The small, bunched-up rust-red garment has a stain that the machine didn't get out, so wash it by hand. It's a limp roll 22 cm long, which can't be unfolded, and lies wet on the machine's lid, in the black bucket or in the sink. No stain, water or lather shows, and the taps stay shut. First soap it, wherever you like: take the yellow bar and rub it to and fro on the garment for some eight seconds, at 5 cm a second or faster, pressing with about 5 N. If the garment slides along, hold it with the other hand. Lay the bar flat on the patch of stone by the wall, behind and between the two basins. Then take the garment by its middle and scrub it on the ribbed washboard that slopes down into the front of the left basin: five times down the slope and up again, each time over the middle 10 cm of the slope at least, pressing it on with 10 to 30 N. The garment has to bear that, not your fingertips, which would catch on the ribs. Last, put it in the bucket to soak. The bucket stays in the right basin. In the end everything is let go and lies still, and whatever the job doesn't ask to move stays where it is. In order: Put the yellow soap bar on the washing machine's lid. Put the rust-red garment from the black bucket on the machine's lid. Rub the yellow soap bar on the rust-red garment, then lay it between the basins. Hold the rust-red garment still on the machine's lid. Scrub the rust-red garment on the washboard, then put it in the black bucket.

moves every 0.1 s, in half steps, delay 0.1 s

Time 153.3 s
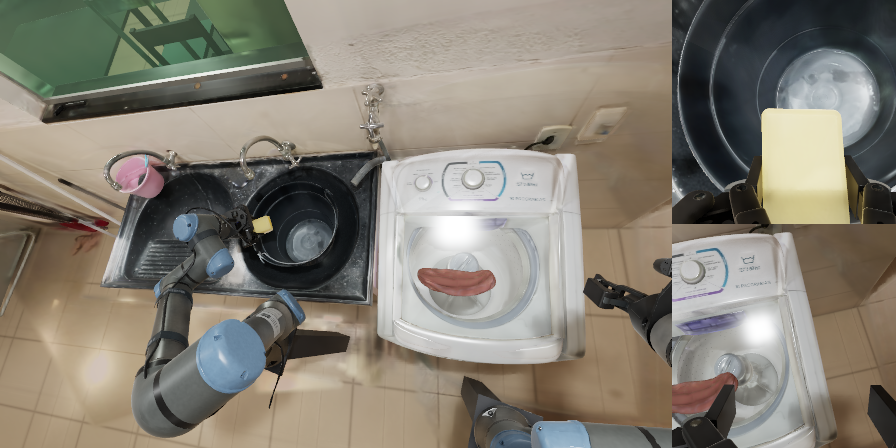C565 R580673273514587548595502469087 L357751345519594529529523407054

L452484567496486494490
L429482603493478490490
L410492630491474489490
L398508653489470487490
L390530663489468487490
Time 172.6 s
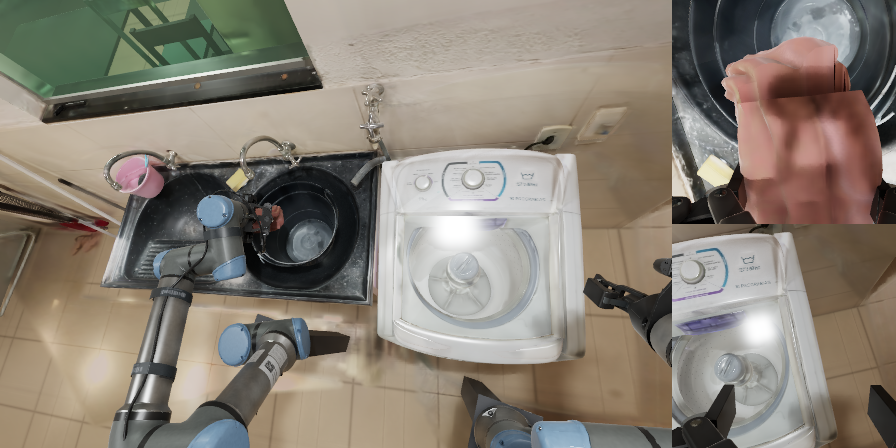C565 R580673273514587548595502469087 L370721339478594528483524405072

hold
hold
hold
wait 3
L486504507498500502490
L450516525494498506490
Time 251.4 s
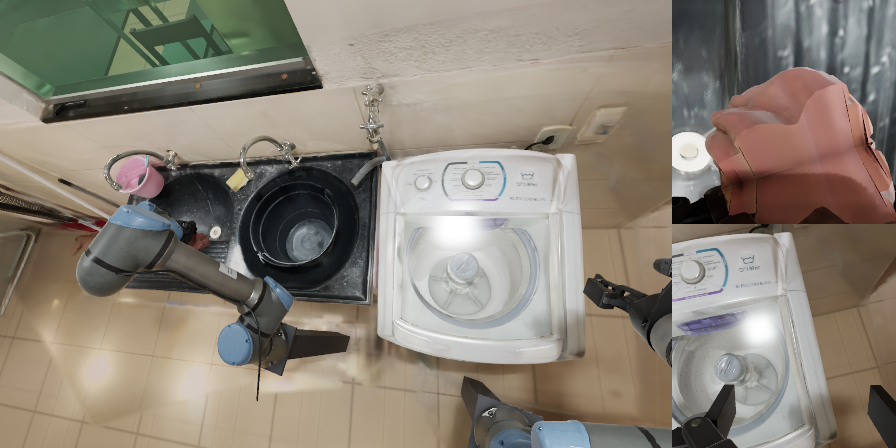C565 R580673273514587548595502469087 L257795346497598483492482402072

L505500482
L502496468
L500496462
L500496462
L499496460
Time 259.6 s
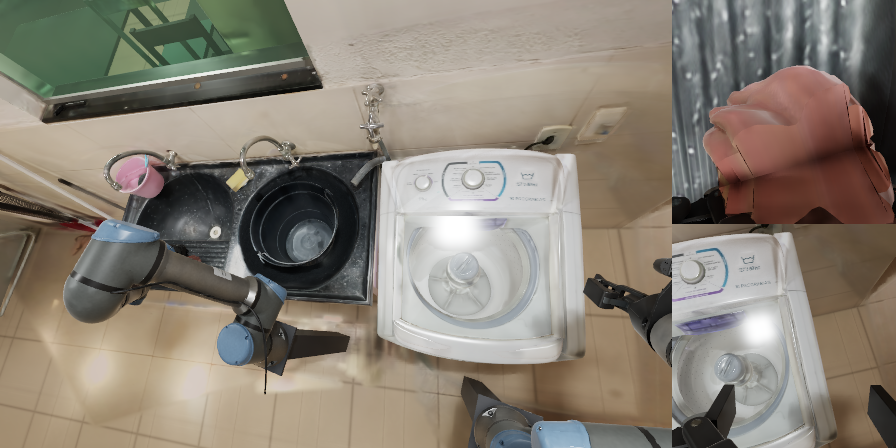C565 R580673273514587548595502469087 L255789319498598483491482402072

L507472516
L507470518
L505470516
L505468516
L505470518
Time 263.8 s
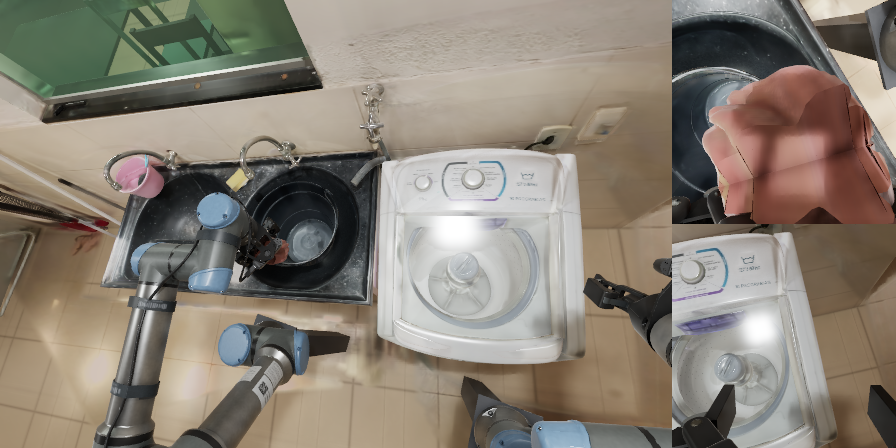C565 R580673273514587548595502469087 L389708309483599501434490426072

L510496475
L499500492
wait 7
L501504508
L504518528498500498490
L506538556
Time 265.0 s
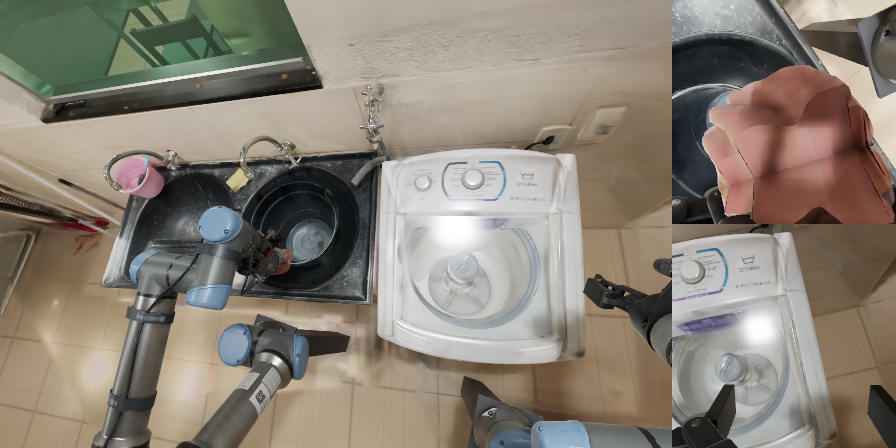C565 R580673273514587548595502469087 L391707304483599502432490427072

L507560584496500496490
L505582604496500496490
L500606616494500496490
L494628621494500496490
L488646619492500495490
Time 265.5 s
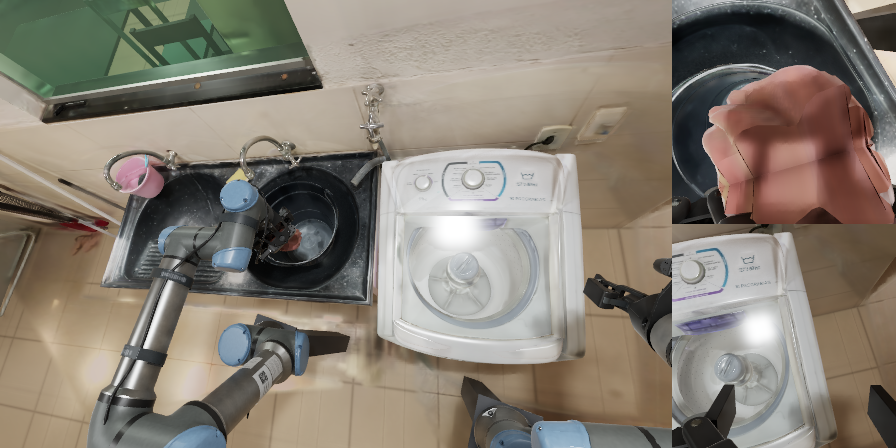C565 R580673273514587548595502469087 L392725326486599498432489427072

L483662611491500493490
L476676598491500493490
L471684580493500492490
L468684560493498492490
L467678540493498492490
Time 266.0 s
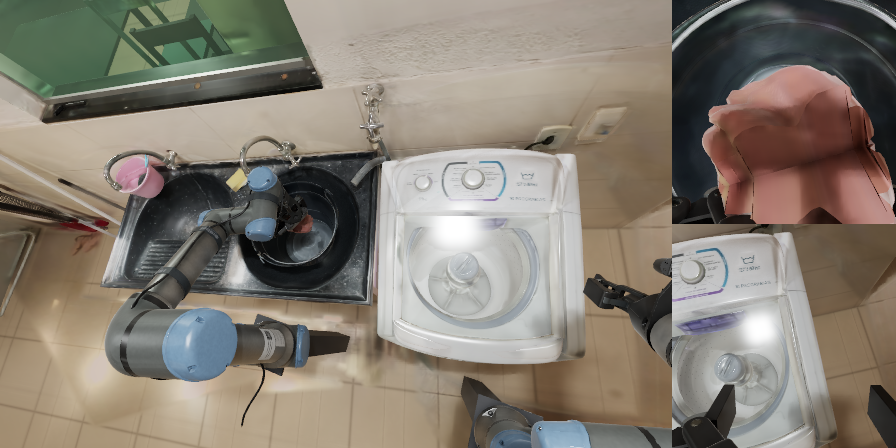C565 R580673273514587548595502469087 L387763349491599493432488428072

L470666524496498494490
L471652510496500494490
L476630500496500494490
L479606491496500494490
L487578491
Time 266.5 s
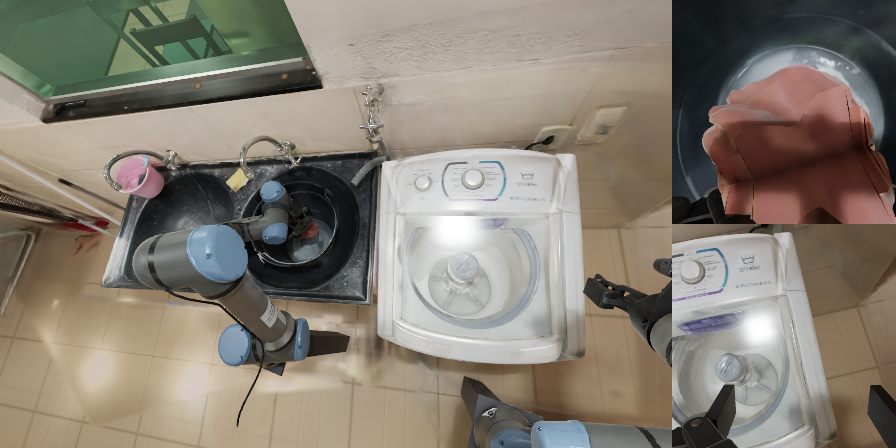C565 R580673273514587548595502469087 L380798353496599489432489428072

L493548492
L498522496
L500506498
hold
hold
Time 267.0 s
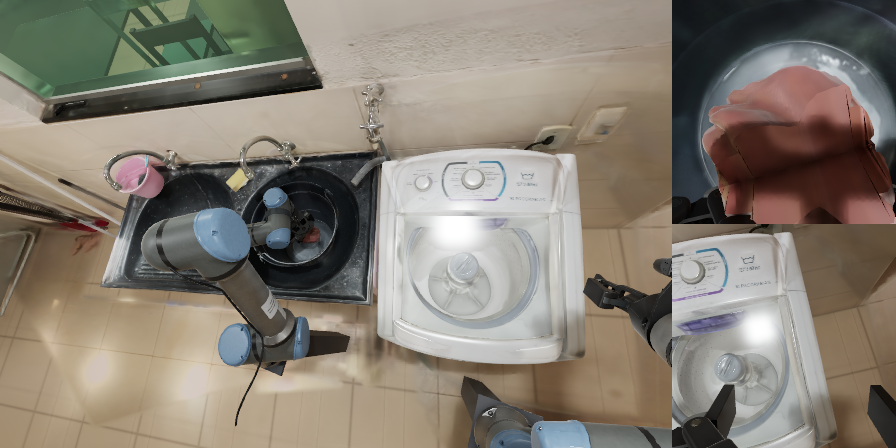C565 R580673273514587548595502469087 L379807351497599488432489428072

hold
L500514500
L500524502498500500490
L500532500496502500490
L500528502
L500528500496502500490
L500530502
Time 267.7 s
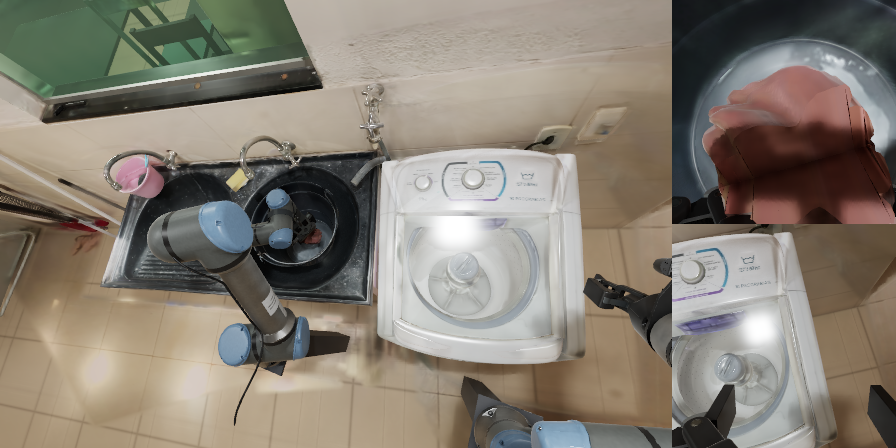C565 R580673273514587548595502469087 L378812351497599486431488429072

L500530500496502500490
L500526500
L498522500496502502490
L498522502
L500522500496502502490
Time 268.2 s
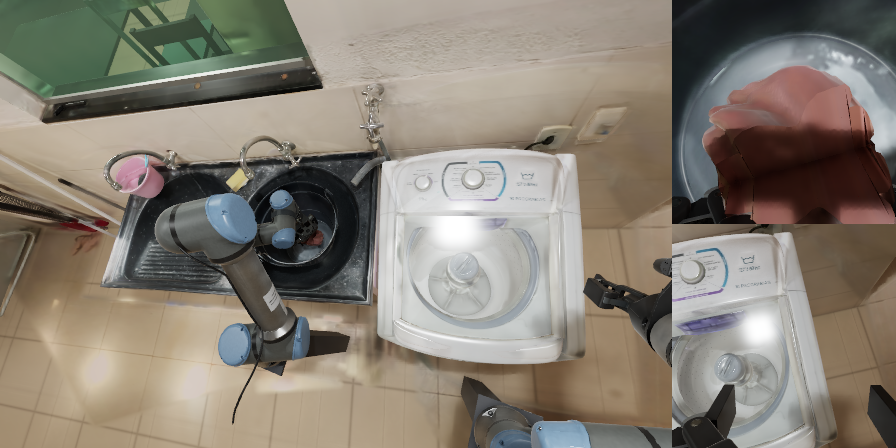C565 R580673273514587548595502469087 L378818351496599484431485430072

L502522500494502500490
L500522498494504500490
L500516498
L500506498
L502500500500500500515
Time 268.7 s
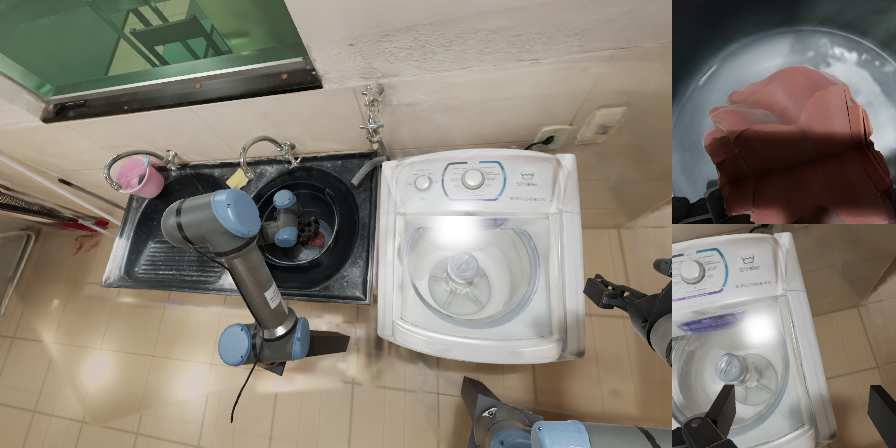C565 R580673273514587548595502469087 L378822351495598481429483431072

L502500500500500500515
L502500500500500500515
L502500500500500500511
hold
hold
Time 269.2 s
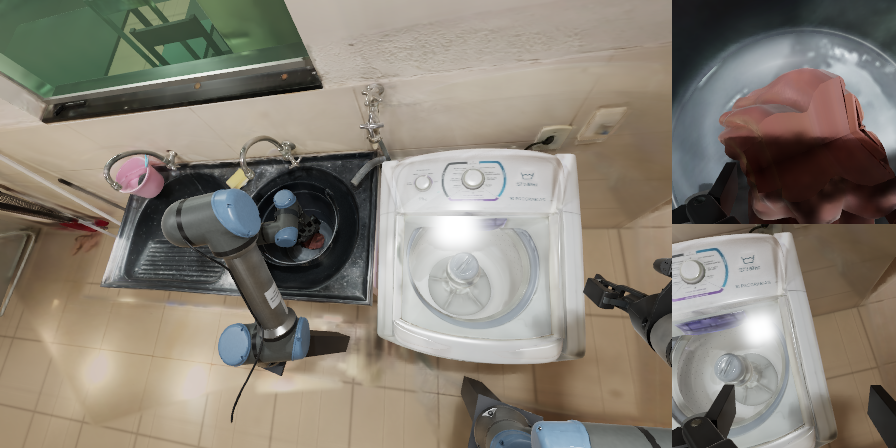C565 R580673273514587548595502469087 L378822351495598481429483431087

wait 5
L500488502502498500500
L500476502504498500500
L500466500506498500500
L500466500506498500500
L500466500508496497500
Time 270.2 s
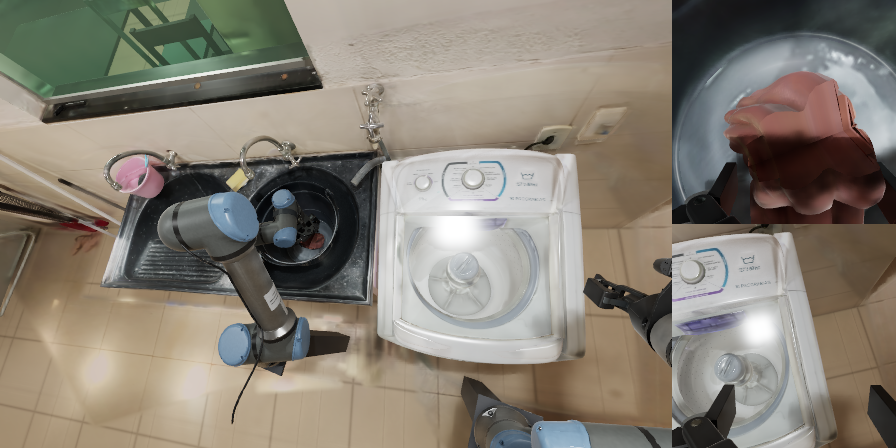C565 R580673273514587548595502469087 L378819351496598483430485430087

L500466502508496497500
L500466502508498497500
L498468502506498500500
L498468500
L498468500
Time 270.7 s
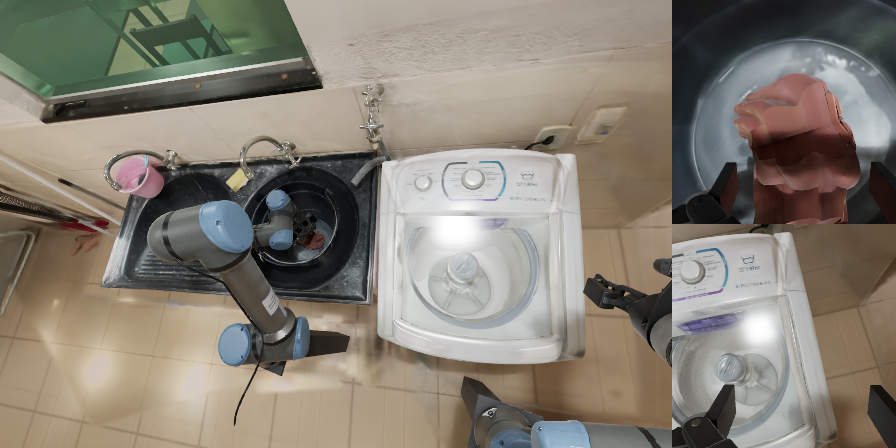C565 R580673273514587548595502469087 L379811352497599488431489428087

L498466500
L498466500
L498466500
L498478500
L498490500
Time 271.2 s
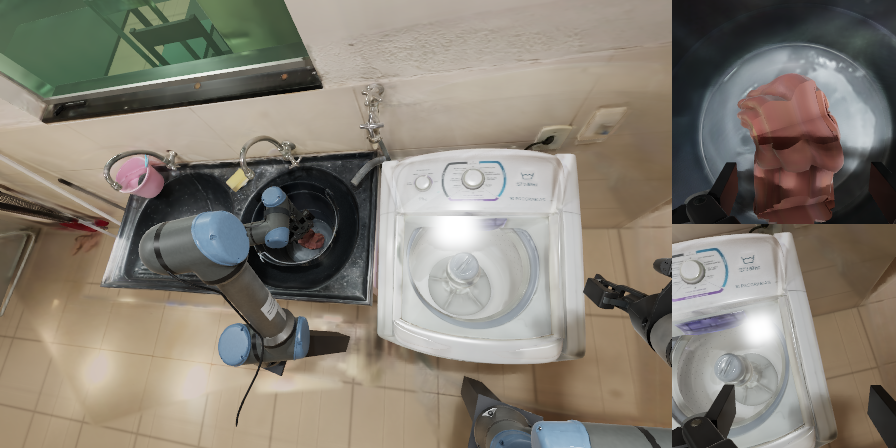C565 R580673273514587548595502469087 L379804351497599488431489428087

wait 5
L502492502
L506472504
L512440507502500504500
L519408509
L526380502504500506500
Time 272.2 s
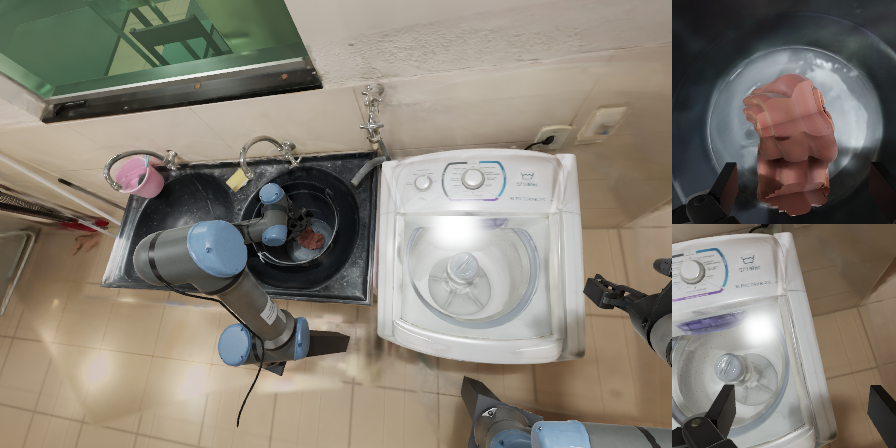C565 R580673273514587548595502469087 L380796352496599489432489428087

L530356492504502506500
L535336478505502508500
L536322462507502508500
L536316442507500508500
L533316420509500507500
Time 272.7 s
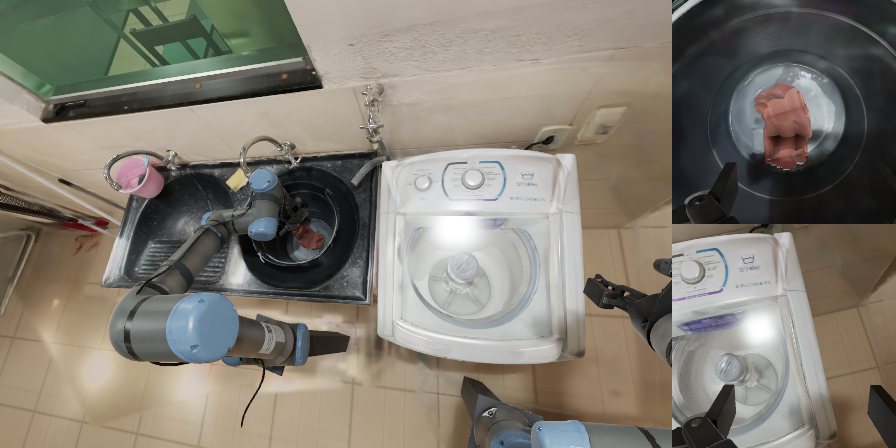C565 R580673273514587548595502469087 L387761347491599492432488428087

L530320402507500508500
L523332386509500507500
L514348379506500506500
L506370377508500503500
L502394384506502504500
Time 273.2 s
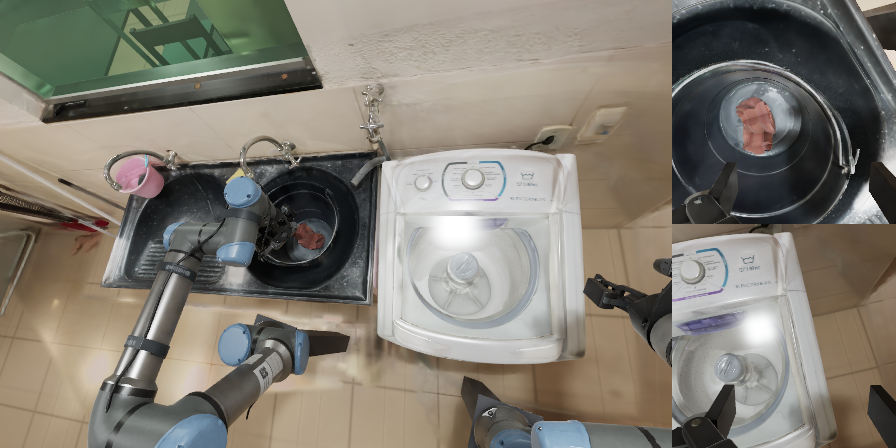C565 R580673273514587548595502469087 L392722323486599498432489427087

L497418398506502504500
L497442420
L497464450
L499484478
L500496496
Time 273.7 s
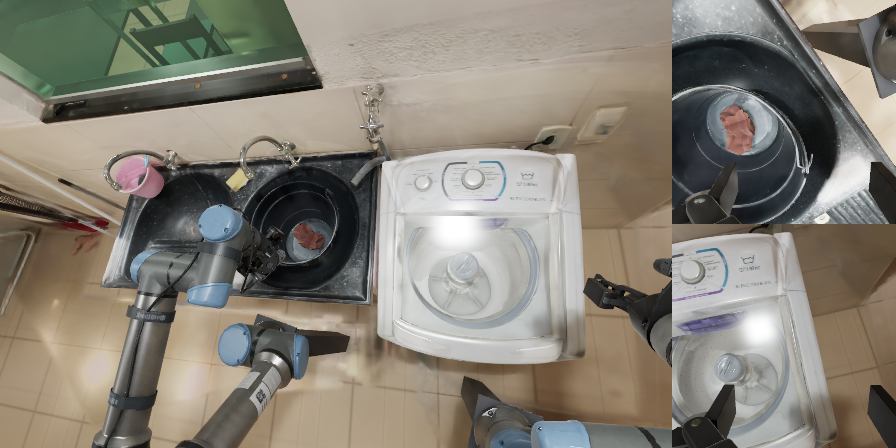C565 R580673273514587548595502469087 L392707304484599501432490427087

hold
hold
hold
hold
hold
